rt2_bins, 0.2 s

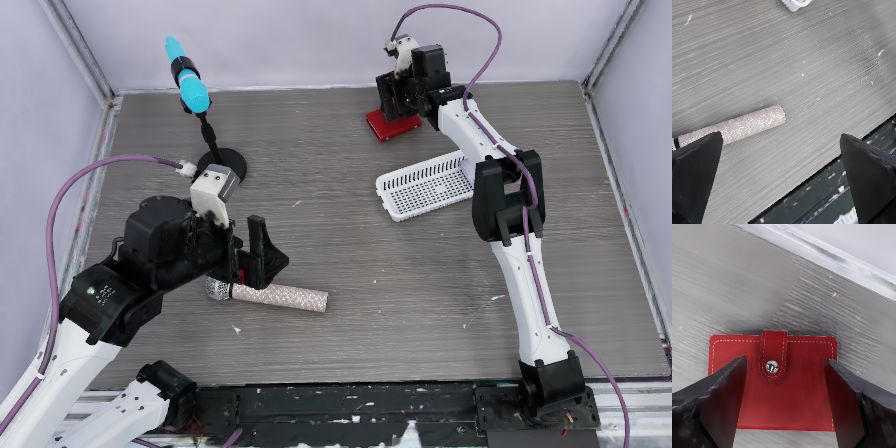R 652 -106 53, 72 36 -59, 45 -89 0, 56. L 190 144 255, 64 -58 -51, -46 -82 34, 90. Camera -166 14 960, 49 2 -87, -1 -100 -2

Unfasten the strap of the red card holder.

0 128 128 123 128 129 128 97 128 128 128 128 128 128 0
